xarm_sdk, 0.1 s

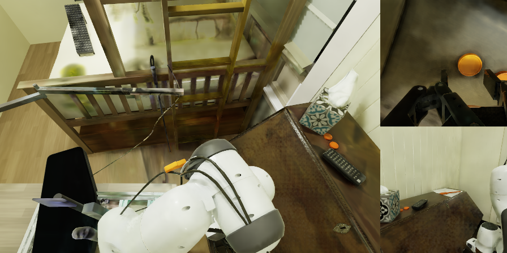R 339 156 -86, 7 3 -100, -62 78 -2, 51. Camera 154 9 950, 0 56 -83, 100 0 0
arm.set_servo_cartesian([339.2, 156.4, -86.0, -178.7, 4.4, -141.3])
arm.set_gripper_position(491)

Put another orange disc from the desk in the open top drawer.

arm.set_servo_cartesian([338.7, 156.3, -73.5, -178.6, 4.5, -141.3])
arm.set_gripper_position(498)
